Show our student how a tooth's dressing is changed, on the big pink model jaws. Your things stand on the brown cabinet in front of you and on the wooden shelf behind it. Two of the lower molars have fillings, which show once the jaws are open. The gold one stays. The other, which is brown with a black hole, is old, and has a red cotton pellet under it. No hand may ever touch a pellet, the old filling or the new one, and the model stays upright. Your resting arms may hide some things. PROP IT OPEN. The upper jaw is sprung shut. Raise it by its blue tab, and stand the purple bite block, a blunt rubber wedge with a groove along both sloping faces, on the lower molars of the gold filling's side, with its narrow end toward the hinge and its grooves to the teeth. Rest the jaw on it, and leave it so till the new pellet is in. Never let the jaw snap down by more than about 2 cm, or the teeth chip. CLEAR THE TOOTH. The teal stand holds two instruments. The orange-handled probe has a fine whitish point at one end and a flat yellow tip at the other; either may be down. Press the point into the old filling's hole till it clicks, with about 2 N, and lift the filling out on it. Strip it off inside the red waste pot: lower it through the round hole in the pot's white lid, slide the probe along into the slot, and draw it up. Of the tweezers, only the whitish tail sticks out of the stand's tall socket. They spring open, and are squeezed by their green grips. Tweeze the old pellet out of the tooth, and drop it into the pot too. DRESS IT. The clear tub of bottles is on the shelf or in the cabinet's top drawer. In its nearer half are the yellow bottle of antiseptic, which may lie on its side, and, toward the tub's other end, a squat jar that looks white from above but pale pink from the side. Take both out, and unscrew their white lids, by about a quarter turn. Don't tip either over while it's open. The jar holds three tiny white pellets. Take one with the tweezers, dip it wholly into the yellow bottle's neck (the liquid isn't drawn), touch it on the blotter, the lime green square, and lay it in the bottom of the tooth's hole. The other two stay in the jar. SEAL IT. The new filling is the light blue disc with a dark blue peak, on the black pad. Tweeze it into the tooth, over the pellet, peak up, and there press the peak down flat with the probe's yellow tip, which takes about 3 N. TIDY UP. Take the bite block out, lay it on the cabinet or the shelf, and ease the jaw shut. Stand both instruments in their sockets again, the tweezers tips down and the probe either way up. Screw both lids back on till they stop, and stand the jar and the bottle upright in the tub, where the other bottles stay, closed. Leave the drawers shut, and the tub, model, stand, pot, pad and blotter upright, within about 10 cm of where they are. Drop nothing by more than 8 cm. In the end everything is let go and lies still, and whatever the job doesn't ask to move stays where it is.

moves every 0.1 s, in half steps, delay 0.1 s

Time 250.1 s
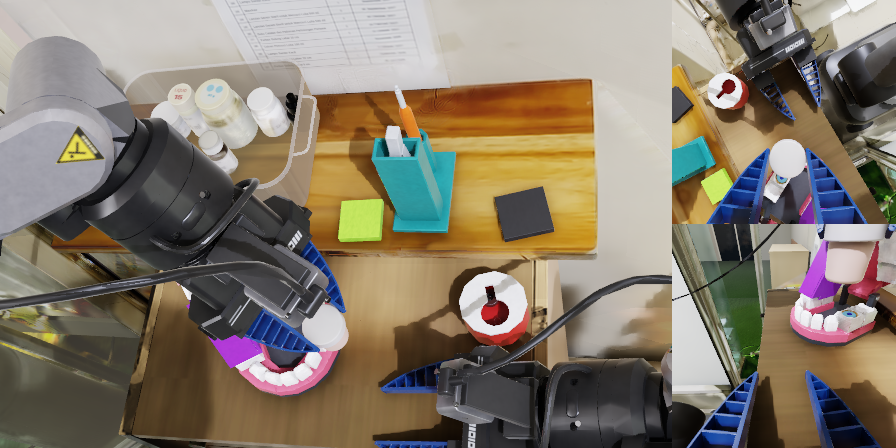C558 R458683297405529513513499599046e559619246 L451653310537590477444502417036e371588293

L488458537498480500490
L486446547500476500490
L486448549500474500490
L485452553500472500490e502466490
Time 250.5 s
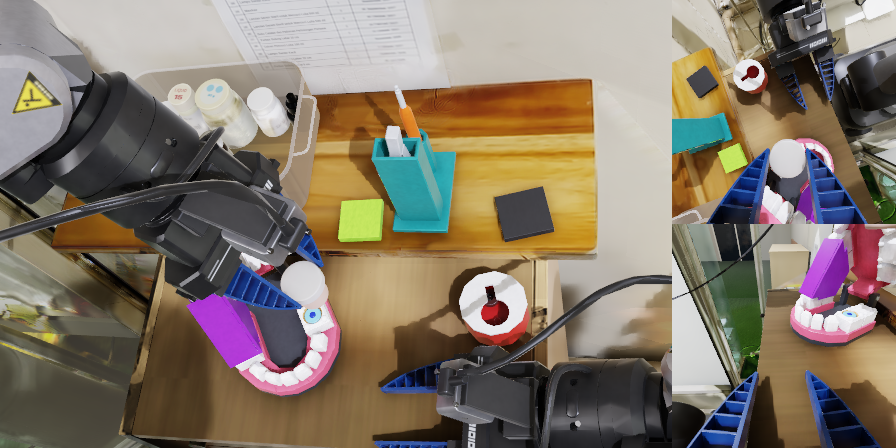C558 R458683297405529513513499599046e559619246 L449645318540590482457501410036e370584292

L486460545500476500490e503468490
L483468551502474502490
L479472557500470500490
L484480543500478500490
